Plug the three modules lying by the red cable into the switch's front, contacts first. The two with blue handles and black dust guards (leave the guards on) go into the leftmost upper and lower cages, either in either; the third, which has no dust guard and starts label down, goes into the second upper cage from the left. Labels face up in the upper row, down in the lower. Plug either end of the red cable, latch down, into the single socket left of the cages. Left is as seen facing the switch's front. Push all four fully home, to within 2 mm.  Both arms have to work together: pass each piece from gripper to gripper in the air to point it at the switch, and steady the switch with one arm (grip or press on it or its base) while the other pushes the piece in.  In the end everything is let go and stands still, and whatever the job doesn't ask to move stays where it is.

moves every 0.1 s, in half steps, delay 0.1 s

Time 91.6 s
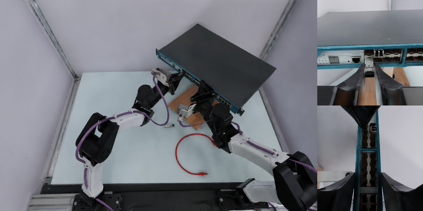C556 R541662384460495592503400496042 L524661400570471565569507428013

R502498506
R502498506
R502498506
R502498506 L498500501500500500527
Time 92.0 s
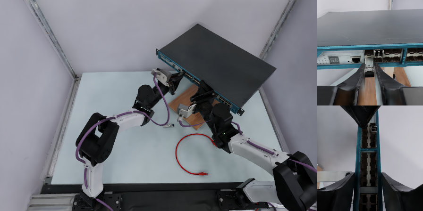C556 R541662384460495592503400496042 L524661400570471565569507428013

R502498506 L498500501500500500527
R502498506 L498500501500500500525
R502498506
R502498506
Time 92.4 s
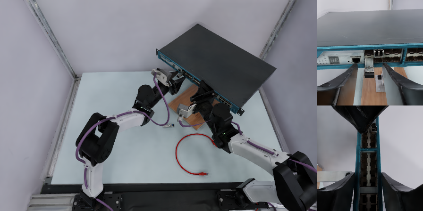C556 R541662384460495592503400496042 L524661400570471565569507428039

R504498507
R502498506
R501498507 L487498490489498509500
R502498506 L477498483482498516500
R502498506 L472494476478498521500
R502498506 L474484475485498516500
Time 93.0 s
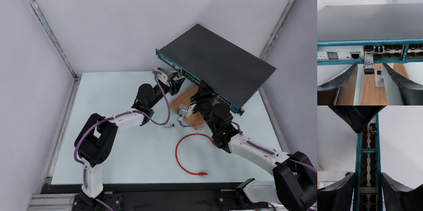C556 R541662384460495592503400496042 L523661399571478566569506428039

R502498506 L475496477485498516500
R502498506 L479518481480498517500
R502498506 L479528484479498518500
R502498506 L476518481480498517500
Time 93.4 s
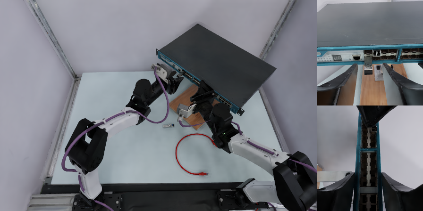C556 R541662384460495592503400496042 L522659397572485568569506428039

R502498506 L473506481483498517500
R502498506 L473500481485498516500
R502498506 L477498485489498512500
R502498506 L481492493494498505500
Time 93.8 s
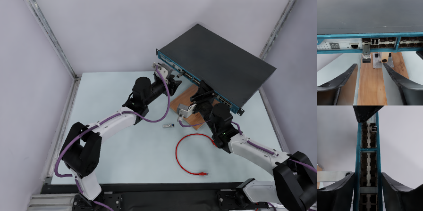C556 R541662384460495592503400496042 L520662394573497569569505427039

R502498506 L485488497
R502498506 L486484499
R502498506 L487480500
R502498506 L489478499
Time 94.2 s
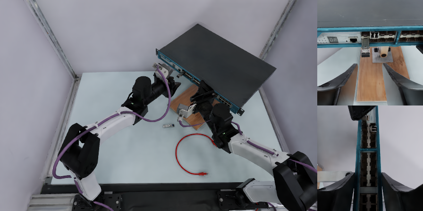C556 R541662384460495592503400496042 L519663393573502569569505427039

R502498506 L489476499
R502498506 L493480498
R501498507 L496486498
R502498506
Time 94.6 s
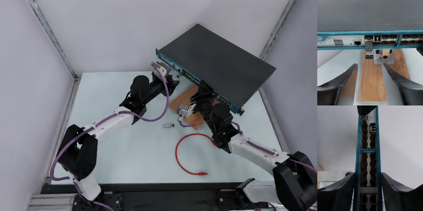C556 R541662384460495592503400496042 L517660393572499569569505428039

R504498507 L501504502
R502498506 L501504502
R502498506 L501504502
R502498506 L501504502
R502498506 L501504502
R504498507 L501504502
R502498506 L501504502
R502498506 L501504502
R502498506 L501504502
R502498506 L501504502500500500460
R502498506 L501504502500500500460
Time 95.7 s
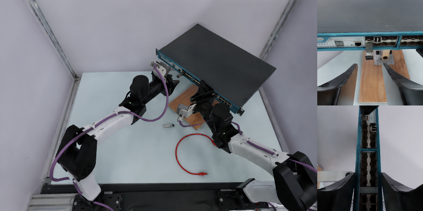C556 R541662384460495592503400496042 L517660393572499569569505428027

R502498506 L501504502500500500473
R502498506
R502498506
R502498506
R502498506 L504504505
R502498506 L505502506
R501498507 L508502509
R502498506 L509500511
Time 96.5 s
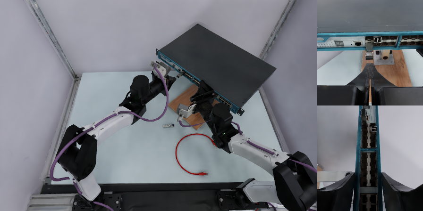C556 R541662384460495592503400496042 L517660394572499569569505428000

R502498506 L508500509
R502498506 L505502506
R501498507 L504504502
R502498506 L504504502
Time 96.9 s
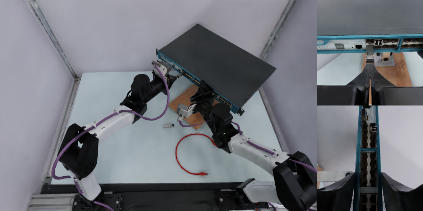C556 R541662384460495592503400496042 L518660395572499569569505428000

R502498506 L504504502
R502498506 L504504502
R502498506 L503504500
R502498506
R502498506
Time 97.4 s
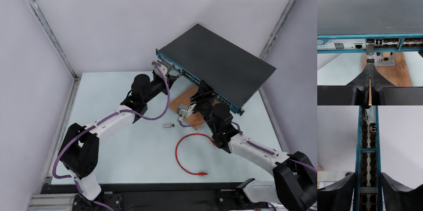C556 R541662384460495592503400496042 L518660395572499569569505428000

R502498506
R502498506
R504498507
R502498506
R502498506 L503500500
R502498506 L504500502
R501498507 L507500505
R502498506 L506500508
R502498506 L509502511
R502498506 L509504511
R502498506 L512504511
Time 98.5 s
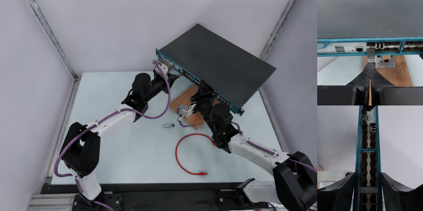C556 R541662384460495592503400496042 L519659397572498569569506428000

R504498507 L515506511
R502498506 L512506508
R501498507 L514508507
R502498506 L515510506
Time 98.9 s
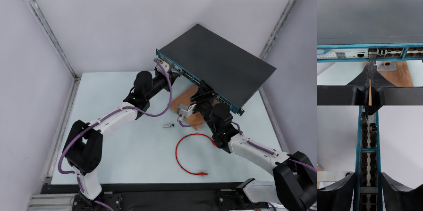C556 R541662384460495592503400496042 L521658399572497569570506428000

R502498506 L514510504
R502498506 L515514506495498504500
R502498506 L515514506495498504500
R502498506 L514514504495498504500
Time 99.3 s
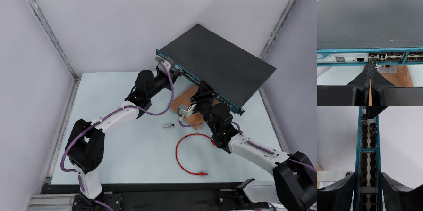C556 R541662384460495592503400496042 L522658400572497570570506428000

R502498506 L511516501495498504500
R502498506 L506516498494498505500
R501498507 L505516496494500505500
R501498507 L505516496494500505500
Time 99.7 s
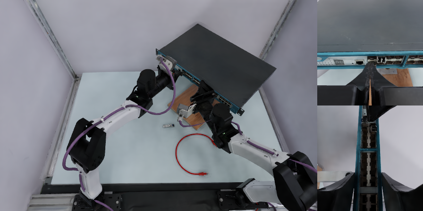C556 R541662384460495592503400496042 L523658401571497570570506429000

R502498506 L503516497495500504500
R502498506 L503516497
R502498506 L503516497
R502498506 L503516497
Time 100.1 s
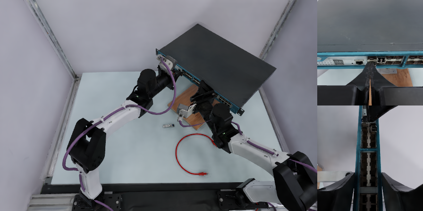C556 R541662384460495592503400496042 L524658400571497570570506429000

R502498506 L502516499
R502498506 L502516499
R502498506 L502514499
R504498507 L502514499
R502498506 L502514499
R502498506 L502514499
R502498506 L502514499
R502498506 L500514500
R502498506 L500514500
R502498506 L500514500
R502498506 L500512500
R502498506 L499502498
R502498506 L497492497498500501500
R502498506 L496482495
R502498506 L495472494502500499500
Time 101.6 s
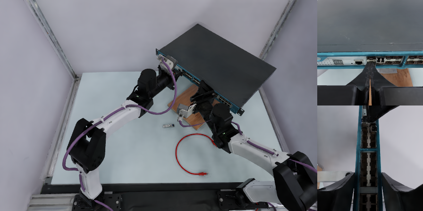C556 R541662384460495592503400496042 L524658400571498570570506429000

R504498507 L479472478
R502498506 L463474466
R501498507 L451474452
R502498506 L449466452507500496500
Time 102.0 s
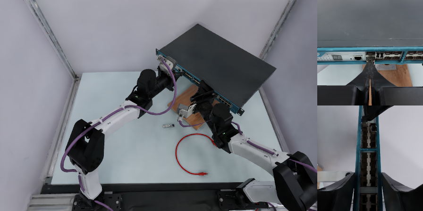C556 R541662384460495592503400496042 L521662397571505570570505429000

R502498506 L455438462514500491500
R502498506 L469418476522502486500
R502498506 L478414487524502485500
R502498506 L485424494524502485500
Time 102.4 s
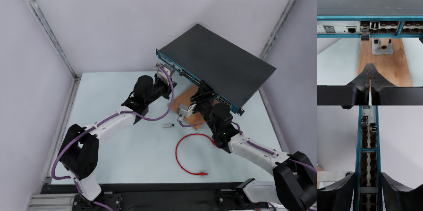C556 R541662384460495592503400496042 L518667392571511570570503428000

R502498506 L486424499524500485500
R504498507 L486424502525500484500
R502498506 L488426505525500484500
R502498506 L490430503525500484500
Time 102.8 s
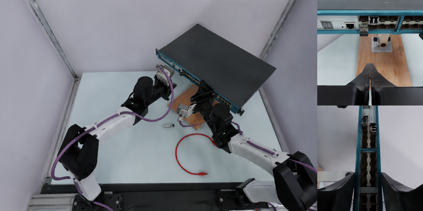C556 R541662384460495592503400496042 L518669392571512569570503428000

R502498506 L492430506525500484500
R502498506 L492428506525500484500
R502498506 L492424506525500484500
R504498507 L492424506525500484500
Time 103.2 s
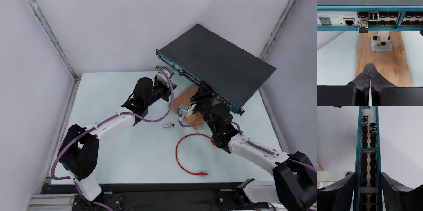C556 R541662384460495592503400496042 L518670392571513569570503428000

R502498506 L492426506525500484500
R502498506 L492426506525500484500
R502498506 L492426506525500484500
R502498506 L492426506525500484500
R502498506 L492430506521500485500
R502498506 L494438502518500487500
